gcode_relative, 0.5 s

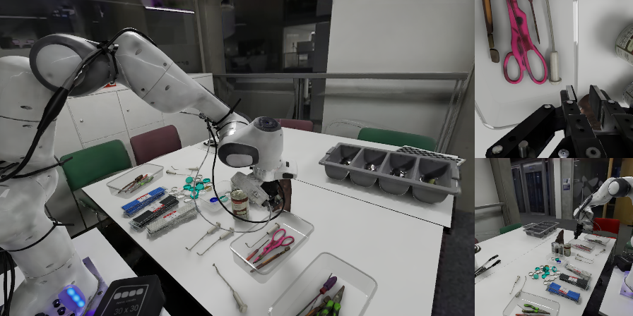R 570 -274 133, 23 17 -96, 16 96 21, 22. Camera 27 -674 627, 65 64 -41, 68 -73 -7

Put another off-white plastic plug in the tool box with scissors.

G91 G1 X-30.3 Y67.4 Z5.9 A-3.4 B3.8 C3.0 S22.6
